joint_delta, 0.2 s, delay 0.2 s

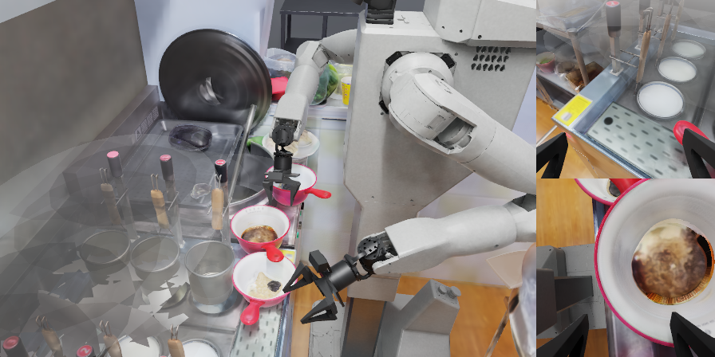R joints -62 -50 101 126 -56 -49 4, 317 -3 149, -2 47 -88, 99 -11 -8, 64. L joints -59 -3 21 -138 22 13 -14, 237 428 192, 80 47 -38, 50 -86 0, 89. Camera 217 1082 982, 11 -82 -56, -99 -13 0

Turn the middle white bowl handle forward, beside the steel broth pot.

R477584503437623548650501 L500500500500500500500499
